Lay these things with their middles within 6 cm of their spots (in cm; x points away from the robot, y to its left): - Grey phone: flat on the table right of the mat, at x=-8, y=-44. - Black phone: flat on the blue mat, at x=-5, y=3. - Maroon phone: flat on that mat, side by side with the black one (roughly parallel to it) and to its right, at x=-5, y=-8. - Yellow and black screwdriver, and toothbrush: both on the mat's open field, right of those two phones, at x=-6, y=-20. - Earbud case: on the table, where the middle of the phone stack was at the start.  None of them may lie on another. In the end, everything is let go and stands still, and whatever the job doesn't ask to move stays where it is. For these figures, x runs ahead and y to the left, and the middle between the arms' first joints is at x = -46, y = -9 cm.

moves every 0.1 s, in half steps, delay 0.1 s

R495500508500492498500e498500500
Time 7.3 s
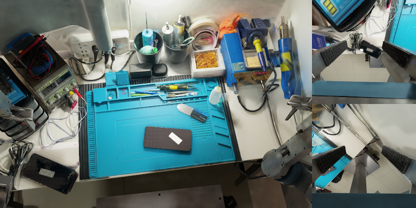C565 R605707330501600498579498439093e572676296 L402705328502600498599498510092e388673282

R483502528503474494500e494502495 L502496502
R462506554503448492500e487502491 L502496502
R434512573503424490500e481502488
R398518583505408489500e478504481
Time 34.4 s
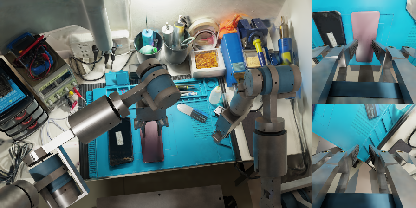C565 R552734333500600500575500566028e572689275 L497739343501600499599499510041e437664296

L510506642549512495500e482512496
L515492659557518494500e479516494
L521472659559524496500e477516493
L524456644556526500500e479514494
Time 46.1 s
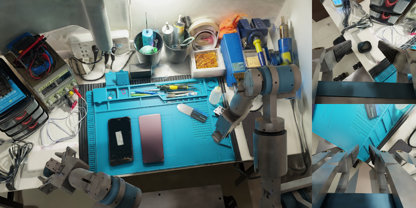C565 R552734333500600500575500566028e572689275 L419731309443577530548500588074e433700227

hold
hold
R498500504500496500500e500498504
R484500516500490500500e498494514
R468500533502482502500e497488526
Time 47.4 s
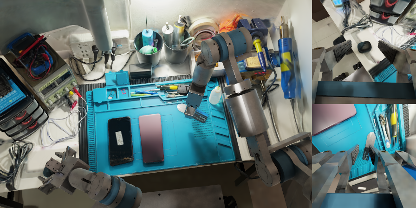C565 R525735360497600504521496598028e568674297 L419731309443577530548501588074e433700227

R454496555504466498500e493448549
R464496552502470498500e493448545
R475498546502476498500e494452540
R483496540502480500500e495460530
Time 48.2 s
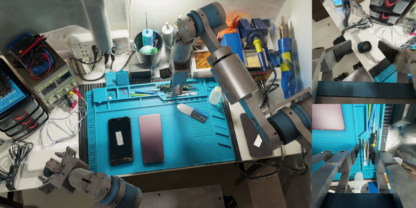C565 R515734375497600506490493599028e566658311 L419731309443577530548501588074e433700227

hold
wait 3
R498512500500498500494
R496524498500496500494
R496528498
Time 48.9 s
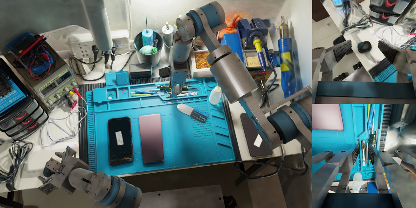C565 R514737376497600507488493599022e566658311 L419731309443577530548501588074e433700227

R496526498500496500500
R498514500
R500512500
R500518500
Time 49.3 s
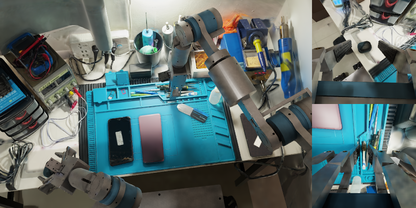C565 R514741376497600507487493599022e566659310 L419731309443577530548501588074e433700227

R500518500
R500510500
R500504500500500500478
R500500500500500500478
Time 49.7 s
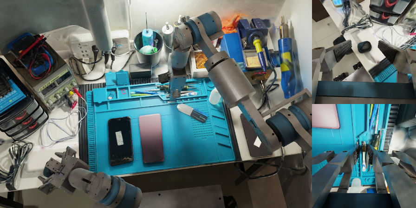C565 R514742375497600506487493599016e566659310 L419731309443577530548501588074e433700227

R500500500500500500485
R500500500500500500485
R500500502500498500485
R500488500
R500476500
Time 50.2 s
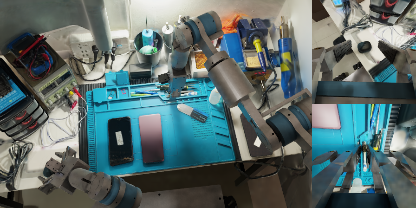C565 R514742375497600506487494599015e565658310 L419731309443577530548501588074e433700227

R500474500
R500472500500500500489
R500472500500500500489
R500480500500502500489
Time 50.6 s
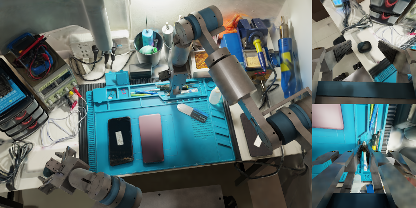C565 R514736375497600506486494599012e565658311 L419731309443577530548501588074e433700227

R500492500
hold
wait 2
R498502496500502500490e498506496
R498506482500512500490e496520483
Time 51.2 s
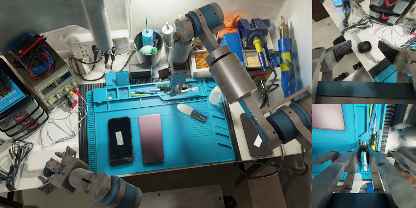C565 R514735375497600507487493599012e565659309 L419731309443577530548501588074e433700227

R498510466502524500490e492538467
R499512452502534500490e489550451
R509512441502546500490e487556438
R521510434502554502490e486558428
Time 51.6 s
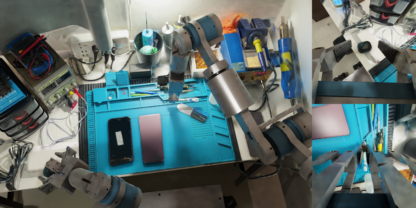C565 R515737364499600509520491597012e563669298 L419731309443577530548501588074e433700227

R536510432500562502490e485554420
R548510429498566502490e485546420
R556508430498566500490e488540424
R555506438496560500490e489530434
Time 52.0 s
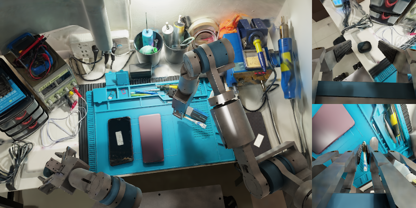C565 R526738350503600508565492575012e560678284 L419731309443577530548501588074e433700227

R548506449496546500490e492520449
R530504467498526500490e498512468
R511502487500508500490e499504488
hold
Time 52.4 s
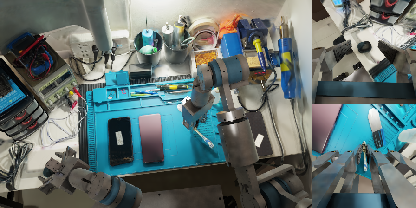C565 R531738344504600506577493564012e559681277 L419731309443577530548501588074e433700227

hold
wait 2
R500510500
R498518502
R498514502e524510519
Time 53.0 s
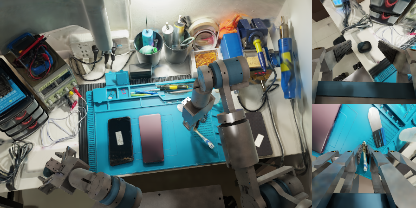C565 R531740344504600507577493564012e560682277 L419731309443577530548501588074e433700227

R500512500e534512524
R504514500
R502508500498500500514
R500500500498500500513e507500509
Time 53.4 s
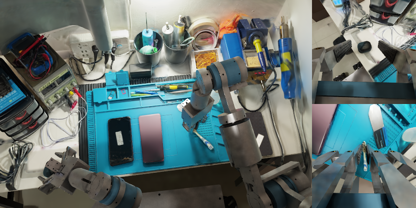C565 R531742344504600506577493563018e564683279 L419731309443577530548501588074e433700227

R500500500500500500511
hold
hold
hold
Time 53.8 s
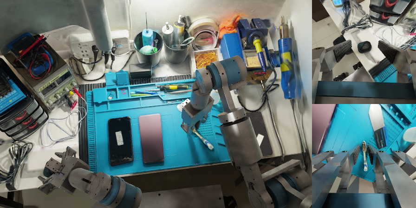C565 R531743344504600506577493563023e564683280 L419731309443577530548501588074e433700227

hold
R500488500
R500476500
R500472502
R500482500e525502529
R500482500500500500511e532502534
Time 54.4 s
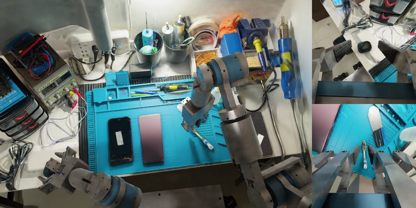C565 R531738344504600506577494563026e565682282 L419731309443577530548501588074e433700227

R504476502500500500511
R500482502500500500507
R500494500
Re511502509
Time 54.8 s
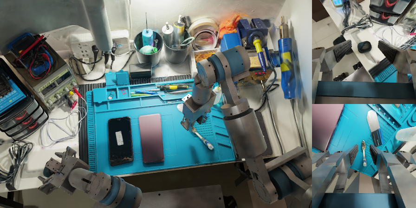C565 R531735344504600506577493563034e568682286 L419731309443577530548501588074e433700227

Re511502509
hold
hold
hold
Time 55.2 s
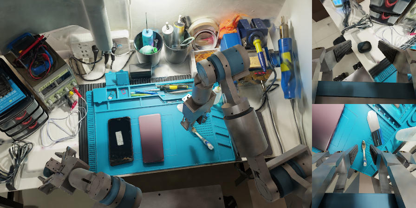C565 R531735344504600506577493563034e569682287 L419731309443577530548501588074e433700227

hold
R497500508502496500500e502498504
R491502523504484498500e503496510
R483502542508468499500e504490521
R477500562510456497500e505486529
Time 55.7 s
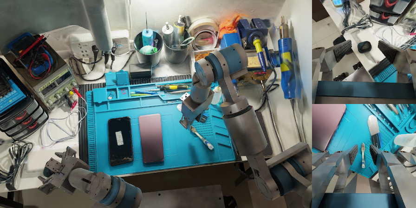C565 R528735351503599510564490576034e570680290 L419731309443577530548501588074e433700227

R474500574513450495500e506480535
R473500582515446496500e508478537
R475498584513444493500e508476537
R477496582513448491500e508474539
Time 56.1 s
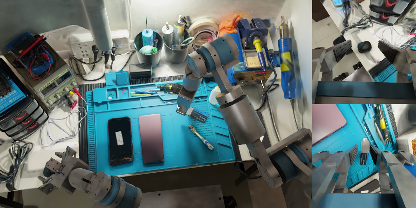C565 R522735368501598521526479594034e571676297 L419731309443577530548501588074e433700227

R481494576513454491500e508478533
R487494565511460493500e507480527
R491496549509470495500e508486521
R495498530506484497500e505492513
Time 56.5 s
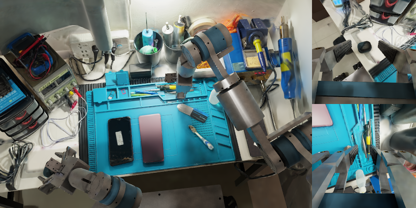C565 R520734380499596528500472596034e572673302 L419731309443577530548501588074e433700227

R499498510502494498500e502496504
hold
hold
hold
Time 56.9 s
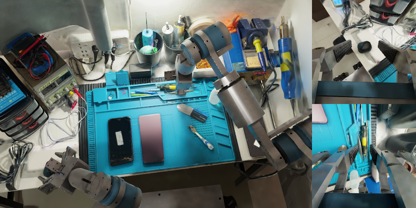C565 R519734381499596529497471596033e572672303 L419731309443577530548501588074e433700227

hold
R500512504500500500493
R497522508500500500493
R498514504500500500495
R500516504500498500500
R499524508
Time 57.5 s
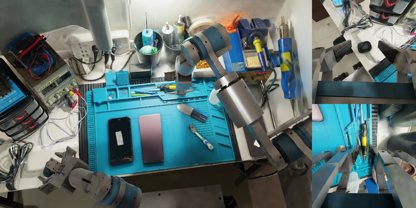C565 R519738383499596530497470595027e572672303 L419731309443577530548501588074e433700227

R497518506
R499516506
R501520506
R500518504
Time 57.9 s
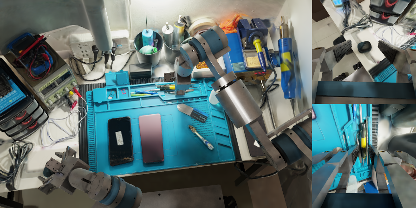C565 R519742384499596529497471596027e572672303 L419731309443577530548501588074e433700227

R500508502500498500474
R500500502500500500474
R500504496500500500487
R500500498500500500487
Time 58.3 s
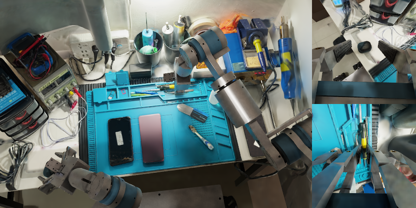C565 R519742385498595530495470595014e572672303 L419731309443577530548501588074e433700227

R502502498500500500487e507498507
R500490500e507494511
R500476500
R500472500
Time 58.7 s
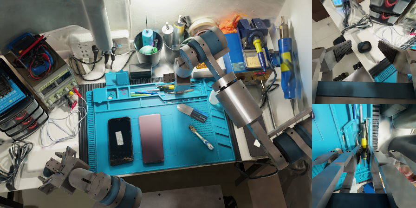C565 R519741384499596529495471595014e573672304 L419731309443577530548501588074e433700227

R500472500
R500472500
R500472500
R500478500
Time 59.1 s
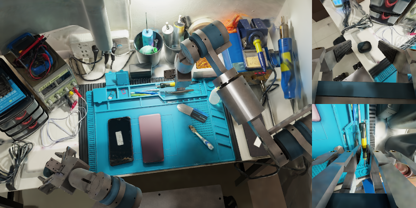C565 R519735384499596529496470595014e573670305 L419731309443577530548501588074e433700227

R500492500
R500500500
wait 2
R500500496498502500490e496498500
R502504482498510498490e493504493
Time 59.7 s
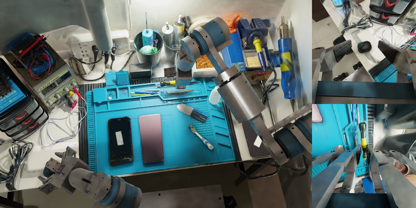C565 R519733384499596529496471596014e572670305 L419731309443577530548501588074e433700227

R502510464498518498490e490512483
R502512448496524498490e485518472
R503514434496532498490e482520466
R502512424498538498490e480524460
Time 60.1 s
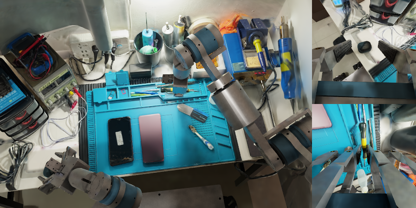C565 R520735373506596527515473595014e569673300 L419731309443577530548501588074e433700227

R507508418498542498490e479524455
R507504414500544500490e477524451
R508500412500546500490e477522451
R507498416500544498490e477516453
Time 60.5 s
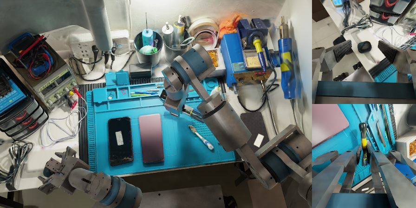C565 R522736353516596522551473582014e564678290 L419731309443577530548501588074e433700227

R509494422502542498490e479514455
R508492430504538500490e485514458
R506492442504532500490e486510464
R507494456502524500490e489506475
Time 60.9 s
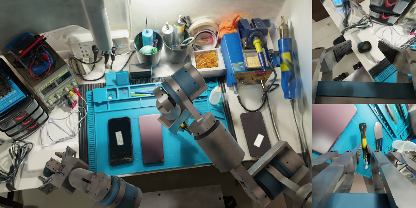C565 R523734339522596519571471564014e560680282 L419731309443577530548501588074e433700227

R503496474500514500490e493502487
R501500492e496500496
hold
hold
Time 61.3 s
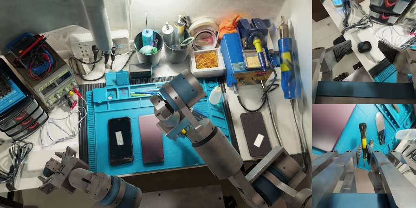C565 R524734337523596519574471561014e560680280 L419731309443577530548501588074e433700227

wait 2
R500512500
R500524500
R500528498
R500528498e524508519
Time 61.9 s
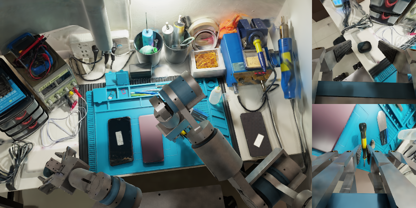C565 R523738337523596518574471561014e561681280 L419731309443577530548501588074e433700227

R500522500e527506527
R502516504
R500514502
R500508500500502502514
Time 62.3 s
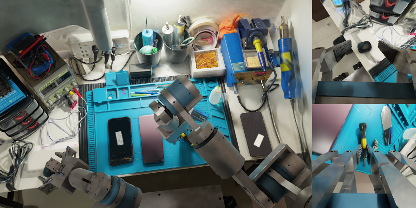C565 R523742337523596518574471561014e564682282 L419731309443577530548501588074e433700227

R500502500500502500514e509500511
R500500500500500500513e509500511
hold
hold
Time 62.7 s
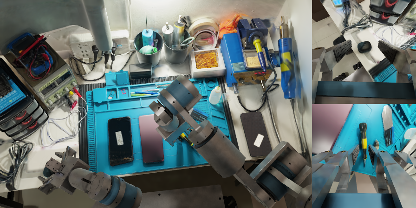C565 R523742337522596518575471560027e564682283 L419731309443577530548501588074e433700227

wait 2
R498488498
R494476495
R492474495
R496484498e508492523
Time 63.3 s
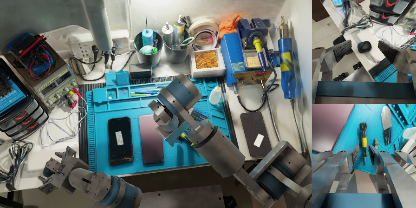C565 R522739336522596518574471560027e564681285 L419731309443577530548501588074e433700227

R500484500500500500508e513492532
R502476502500498500508
R500484500500500500505
R500482500500500500512
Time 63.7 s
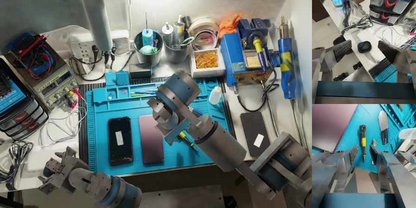C565 R523735336522596518574471560036e565679289 L419731309443577530548501588074e433700227

R500474500500500500512e505486527
R500472500500500500507e507484531
R502482502
R500494502
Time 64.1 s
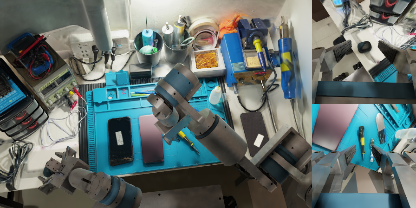C565 R522730336522596518574472561044e565677292 L419731309443577530548501588074e433700227

hold
hold
hold
hold
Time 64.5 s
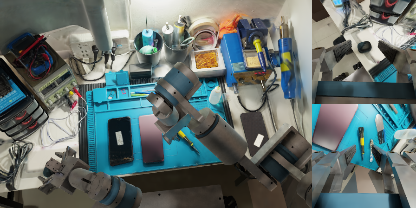C565 R522730336522596518574471561044e565677292 L419731309443577530548501588074e433700227

hold
hold
hold
hold
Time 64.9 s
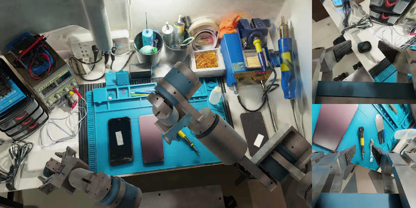C565 R522730336522596518574472561044e565677292 L419731309443577530548501588074e433700227

hold
hold
hold
hold
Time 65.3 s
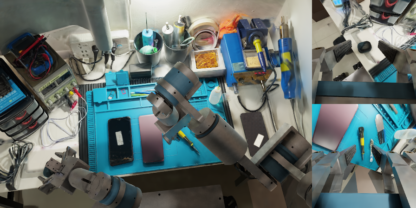C565 R522730336522596518574472561044e565677292 L419731309443577530548501588074e433700227

done
